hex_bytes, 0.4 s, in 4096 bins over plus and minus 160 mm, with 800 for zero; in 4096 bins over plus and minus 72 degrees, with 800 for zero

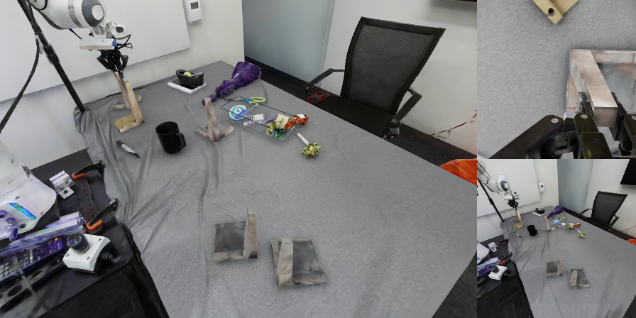R -576 438 1081, -3 100 0, -100 -3 9, 19. Camera 611, -4 68 74, 100 6 0

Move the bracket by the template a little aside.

8037FA7FD800800800EF9
